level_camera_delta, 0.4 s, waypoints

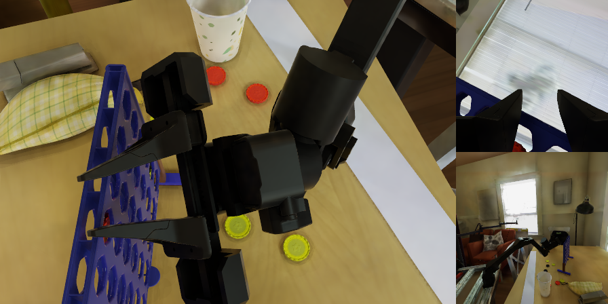R -84 272 102, -77 -50 -40, -19 -42 89, 32. Camera 532, 0 89 46, 100 0 0

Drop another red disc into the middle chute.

R537474517518486455504
